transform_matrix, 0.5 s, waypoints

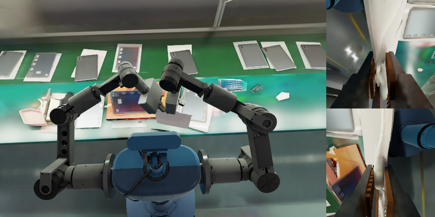R 301 -81 346, 0 0 -100, -96 26 0, 8. L 311 -35 327, -13 -49 -86, 96 -26 0, 8. Camera -167 -20 1159, 50 -2 -87, -4 -100 -1
right matrix: -0.263 -0.965 -0.002 0.301 -0.965 0.263 0.002 -0.081 -0.001 0.002 -1.000 0.346; gripper: 0.008
left matrix: 0.227 0.965 -0.132 0.311 0.834 -0.263 -0.485 -0.035 -0.503 0.001 -0.864 0.327; gripper: 0.008

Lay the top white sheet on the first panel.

right matrix: -0.261 -0.965 -0.005 0.300 -0.965 0.261 0.003 -0.080 -0.002 0.006 -1.000 0.346; gripper: 0.022
left matrix: 0.225 0.966 -0.129 0.311 0.834 -0.260 -0.486 -0.035 -0.503 0.002 -0.864 0.327; gripper: 0.000
